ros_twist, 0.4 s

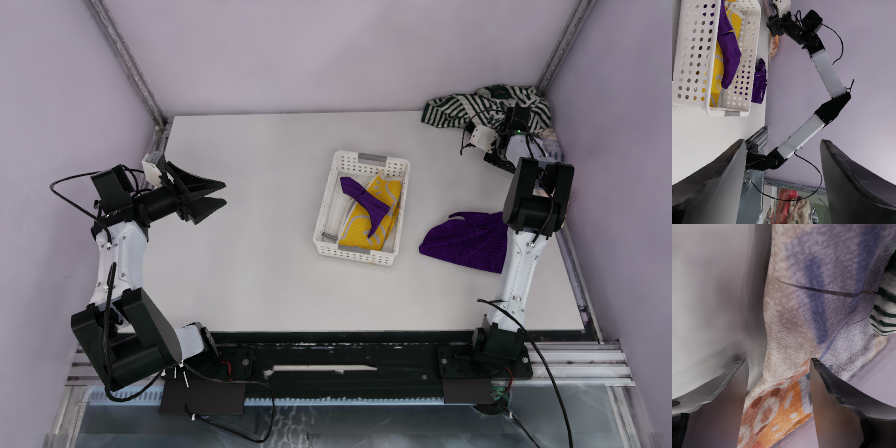R 561 -503 24, 52 -30 -80, 70 -39 60, 39. L 298 260 256, 63 -75 -21, 8 -21 97, 50. Camera -182 -7 953, 50 2 -87, 0 -100 -3

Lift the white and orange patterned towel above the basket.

right_twist: {linear: {x: 0.000, y: -0.001, z: 0.001}, angular: {x: 0.00, y: 0.00, z: 0.00}}
right_gripper: {position: 0.039}
left_twist: {linear: {x: 0.000, y: 0.000, z: 0.000}, angular: {x: 0.00, y: 0.00, z: 0.00}}
left_gripper: {position: 0.051}
